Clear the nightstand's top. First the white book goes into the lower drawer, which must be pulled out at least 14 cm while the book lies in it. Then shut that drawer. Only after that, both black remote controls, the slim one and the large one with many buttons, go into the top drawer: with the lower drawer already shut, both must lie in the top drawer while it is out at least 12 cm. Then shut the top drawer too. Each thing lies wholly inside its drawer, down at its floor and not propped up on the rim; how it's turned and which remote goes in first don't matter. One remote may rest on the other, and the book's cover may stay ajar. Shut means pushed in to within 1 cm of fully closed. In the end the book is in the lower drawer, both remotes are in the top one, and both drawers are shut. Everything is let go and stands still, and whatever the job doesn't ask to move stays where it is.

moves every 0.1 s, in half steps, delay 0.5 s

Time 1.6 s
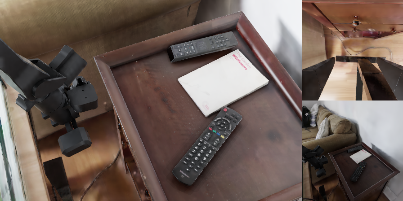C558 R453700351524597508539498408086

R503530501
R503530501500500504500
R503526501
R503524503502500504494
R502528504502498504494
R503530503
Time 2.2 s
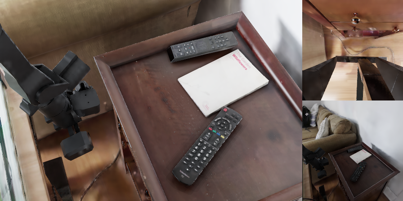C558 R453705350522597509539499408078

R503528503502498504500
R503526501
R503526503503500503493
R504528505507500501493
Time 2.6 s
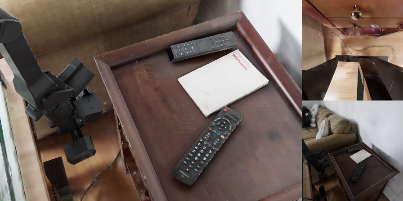C558 R454712350519598508539500408071

R506528504508500503500
R503528503510500502500
R503528503510500502500
R504528505510500502500
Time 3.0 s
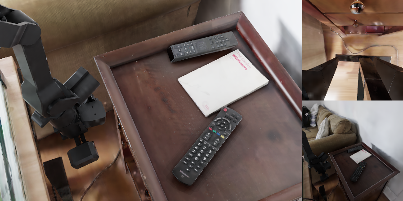C558 R454717350517598510539502408065

R503528503508498503494
R504528505510498502494
R502528504510500502500
R504530505510500502500
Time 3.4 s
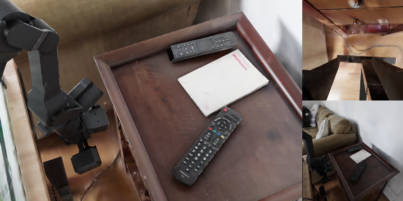C558 R454723351515598516539509408066

R503528503507500501500
R509526505511500500500
R515524509517502499500
R517524510519504498500
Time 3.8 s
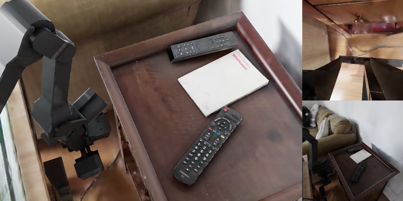C558 R455729351513597522539515409060

R517524508519504498495
R517524508519502498495
R517522510519502498500
R517522510517502499500
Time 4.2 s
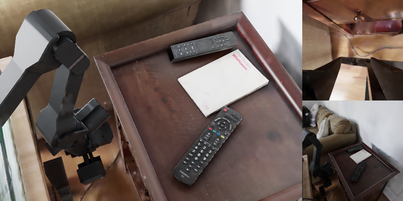C558 R456734352513595528538522410060

R517524510517502499500
R517524508517502499500
R522514510515502494496
R527506512513504490500
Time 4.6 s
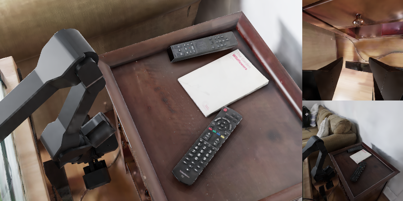C558 R459739353515590540536533413054

R524502511510506489500
R527500512510506489500
R529500512510506489500
R529502512509504490500
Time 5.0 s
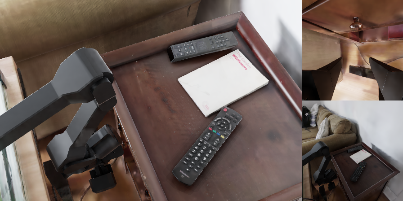C558 R463744355518584550535542416050

R525498513508506488495
R527496512509510485495
R526496510508512488500
R529496512509512485500
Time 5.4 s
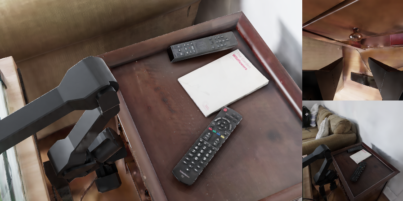C558 R468744358526579555535545418050

R530494513512514482500
R522494510510510487488
R513496505503504497488
R505500502500500500489
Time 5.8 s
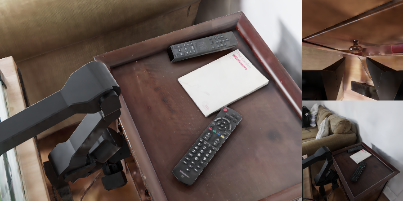C558 R473744360537573557534547418045

R503500503500500500493
R505498502502500499474
R503500501500500500476
R503500501499500498478
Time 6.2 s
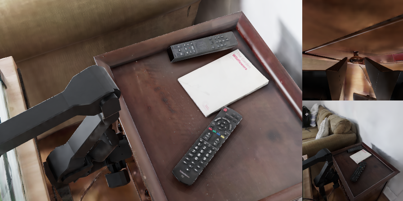C558 R477744361544568558532548418029

R503500501499500498479
R503500501500500500479
R491502495495496504490
R480502489489490509490
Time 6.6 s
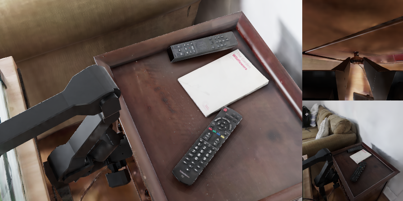C558 R477743362544568559533549419022

R476502489487490510490
R473504488487488510490
R473502488489488509490
R473502488489488509490
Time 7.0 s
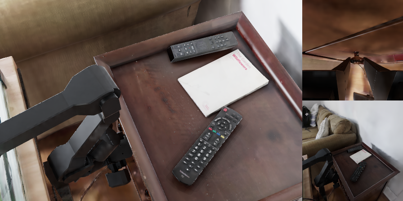C558 R476743362543569559533549419022

R470504487488492512490
R472502486485496511490
R473502488485498511490
R473502488485498511490
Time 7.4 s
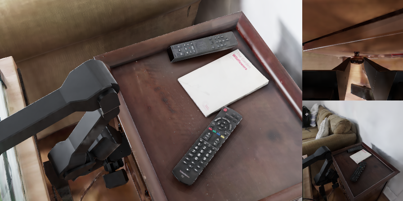C558 R471743359532577555536544418021

R473502488483498512490
R473504488486498513490
R478502490486498508490
R483502492484500503490
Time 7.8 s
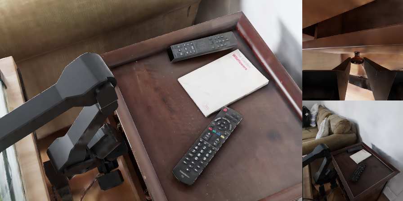C558 R466743357525584549537539415021

R481502491482500503490
R483500492484500503490
R483502492483498501490
R483502492483498501490
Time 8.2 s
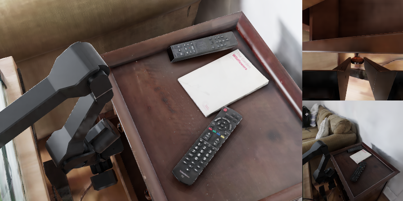C558 R462744355519589541536532412020

R486500493483498501490
R486500493482496503490
R483500490480498504490
R481500491479498507490
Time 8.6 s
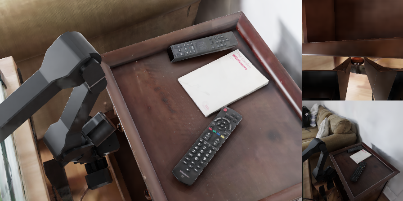C558 R459744353517593531535524409020

R481500491477498508490
R486500493477498508490
R489500496486498504490
R493498499
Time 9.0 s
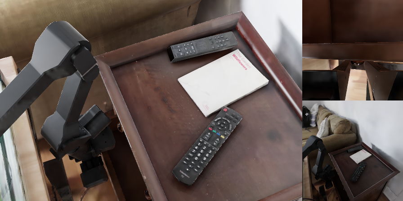C558 R455744351514597518537512408020

R496498500
hold
R497500499500500500514
R497500499500500500514
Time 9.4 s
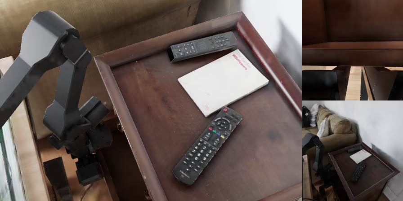C558 R452744350510599506537502407021

R500498500500498500513
hold
hold
hold
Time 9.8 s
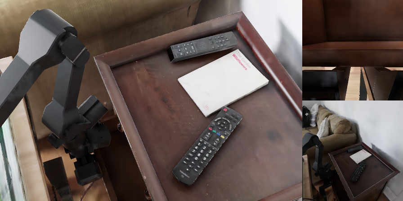C558 R452744350511599506537502407021

hold
R502488499
R501478497
R500472496
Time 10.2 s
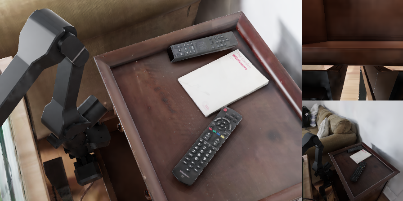C558 R451743349511599506538501408033

R500472496
R500472496
R500470496499498498500
R502470495
R503470497
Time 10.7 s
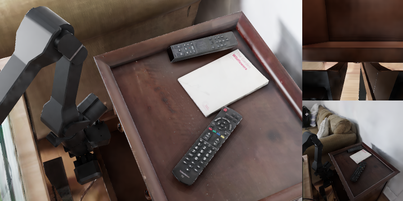C558 R452739349511599506538502407033

R501472497
R505474496
R508474494501498502500
R513474494
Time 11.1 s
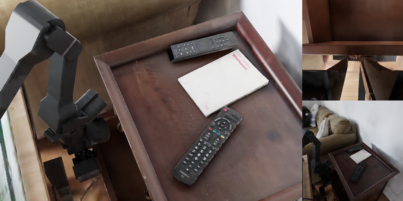C558 R452733349511599506539501408033

R508478494499498503500
R503488497
R499498498
hold
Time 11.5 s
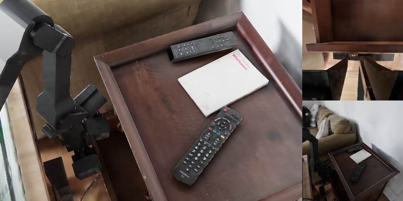C558 R454728348511599506539501408033

hold
R511500500503500492500
R524500500508500483500
R531500502509500481500
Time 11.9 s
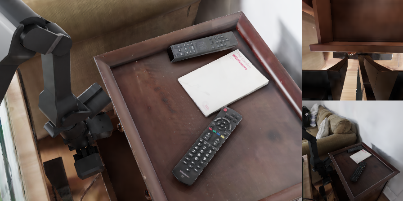C558 R454726347510599506539501408033

R526500500506500484500
R523502499506500484500
R528500499509500481500
R530500498511500480500
R523500499508500483500
